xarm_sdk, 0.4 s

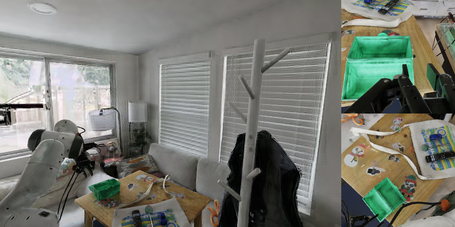R 356 353 105, -1 -89 -46, -100 0 1, 32. Camera -36 -735 621, 70 71 -13, 71 -70 2
arm.set_servo_cartesian([356.1, 352.9, 105.5, 179.1, -62.4, -89.3])
arm.set_gripper_position(309)

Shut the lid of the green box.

arm.set_servo_cartesian([354.7, 347.0, 89.9, 179.9, -69.2, -90.1])
arm.set_gripper_position(314)
